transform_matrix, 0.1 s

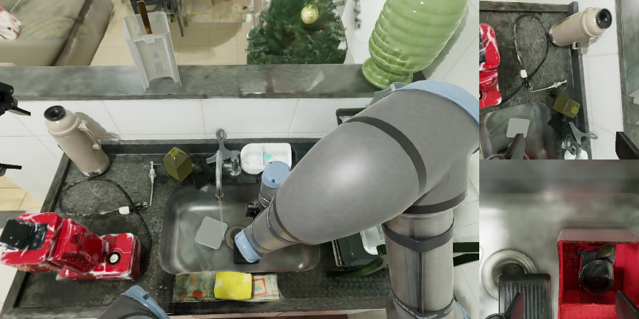R 436 -144 -14, 0 0 -100, 0 -100 0, 86. L 367 323 536, 46 -1 -89, 88 -11 45, 87. Camera 83 -30 901, 55 -2 -84, -3 -100 1
right matrix: 1.000 0.001 0.000 0.436 0.001 -1.000 -0.002 -0.144 0.000 0.002 -1.000 -0.014; gripper: 0.086
left matrix: 0.099 0.884 0.456 0.367 0.994 -0.108 -0.007 0.323 0.043 0.454 -0.890 0.536; gripper: 0.087

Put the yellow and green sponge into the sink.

right matrix: 1.000 0.001 0.001 0.434 0.001 -1.000 -0.001 -0.149 0.001 0.001 -1.000 -0.001; gripper: 0.088
